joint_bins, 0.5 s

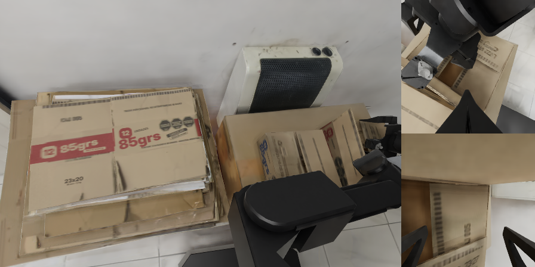R joints -35 43 46 -73 11 41 14, 525 -306 113, 56 22 -80, 82 -6 56, 98. L joints 57 3 -94 78 61 21 -36, 409 -232 188, 32 -63 -71, -89 -45 0, 0. Camera 315 322 733, 38 -15 -92, -12 -99 11

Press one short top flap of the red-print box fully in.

128 128 128 128 128 128 128 254 128 113 128 137 128 123 132 0
